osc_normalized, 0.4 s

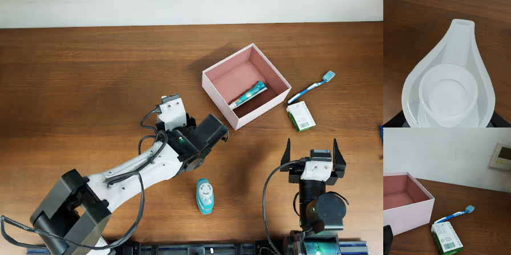R 244 -276 192, 99 -14 -5, -12 -96 24, 98. L 336 74 143, 73 36 -58, 40 -92 -6, 42. Camera -1 7 920, 37 0 -93, -1 -100 -1

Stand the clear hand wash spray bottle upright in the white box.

[0.000, 0.000, 0.000, 0.000, 0.000, 0.000, -1.00, 0.004, -0.004, 0.007, 0.005, -0.011, 0.003, 0.39]
